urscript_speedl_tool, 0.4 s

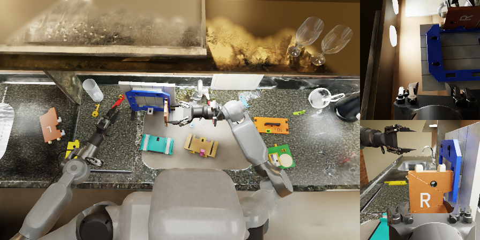R -42 1075 407, -97 26 3, 3 -1 100, 76. L -251 952 378, 46 5 88, -6 100 -3, 58. Camera 1217, 1 94 33, 100 -1 0

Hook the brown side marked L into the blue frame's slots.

speedl(in_tool([0.050, -0.001, -0.091, 0.00, 0.00, 0.00]), a=5) # right
rq_move(38) # right
speedl(in_tool([0.000, 0.000, 0.000, 0.00, 0.00, 0.00]), a=5) # left
rq_move(88) # left
